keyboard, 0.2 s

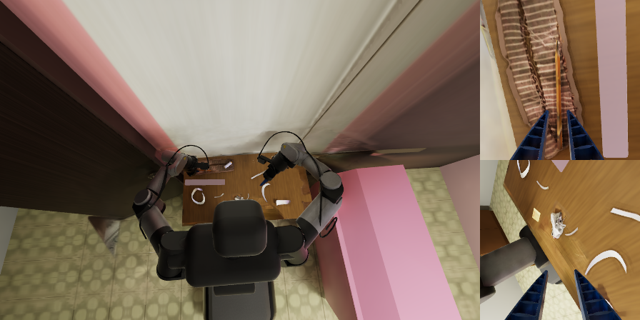R 128 1155 253, -48 77 -42, 49 63 60, 34. L -275 1278 373, 26 96 8, -7 10 -99, 22. Camera 1324, 0 95 32, 100 0 0

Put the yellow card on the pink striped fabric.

R> d3 r1 s2 k1 e2 L> a1 r7
